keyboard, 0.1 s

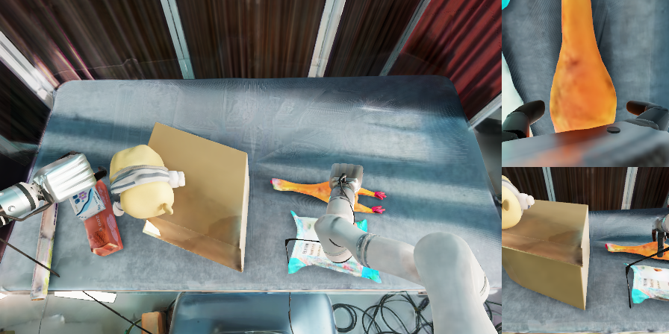R 228 812 354, -1 100 -3, 24 3 97, 88, tips 0 76 135, -8 150 144, -16 79 91, -33 80 78, -49 79 65. L -431 646 321, -36 85 39, 81 8 58, 90, tips -9 74 141, -2 150 151, 11 78 90, 26 80 78, 42 87 67. Camera 856, -2 88 47, 100 2 0

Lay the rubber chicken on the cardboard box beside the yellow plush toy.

R> f3 z7 L> x2
